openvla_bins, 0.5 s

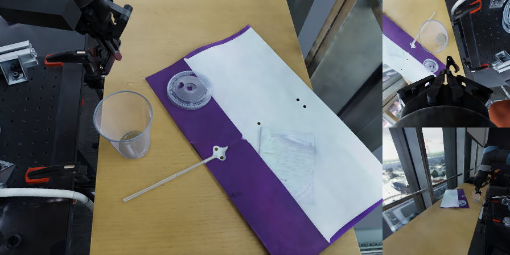R -131 -138 491, 15 36 92, -95 -19 23, 5. Camera 555, 2 -46 -89

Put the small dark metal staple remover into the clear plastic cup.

130 129 103 130 161 165 0
